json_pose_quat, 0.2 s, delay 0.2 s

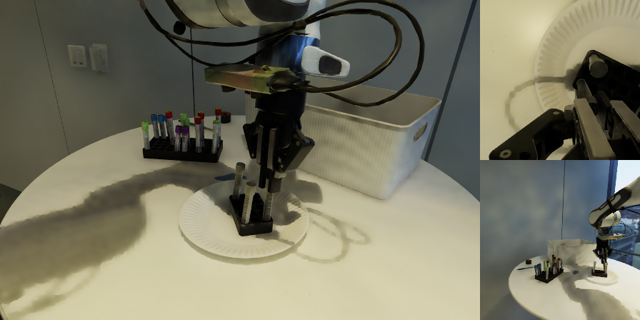R 381 -230 88, -19 0 -98, 48 87 -10, 18. Camera -57 -355 346, 83 34 -44, 39 -92 3
{"arm": {"position": [0.381, -0.230, 0.088], "rotation": [0.092, -0.254, -0.963, 0.026], "gripper": 0.018}}

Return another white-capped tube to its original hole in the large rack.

{"arm": {"position": [0.381, -0.226, 0.105], "rotation": [0.100, -0.257, -0.961, 0.028], "gripper": 0.000}}
